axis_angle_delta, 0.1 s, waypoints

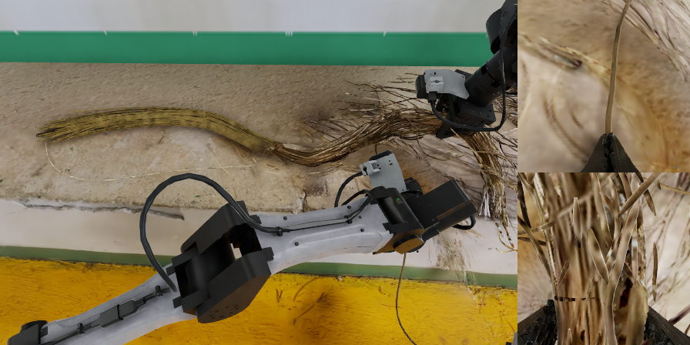R 469 -312 88, 6 30 -95, 100 -7 3, 51. L 358 -214 14, 78 -9 -62, 21 -89 40, 2. Camera -24 -15 646, 54 8 -83, 7 -100 -5

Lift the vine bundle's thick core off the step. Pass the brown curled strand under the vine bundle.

right position: 0.7 -1.4 -4.8; rotation: 0.04 -1.00 0.05 5.0; gripper: 1.5
left rotation: -0.70 -0.72 -0.01 0.6; gripper: 0.0
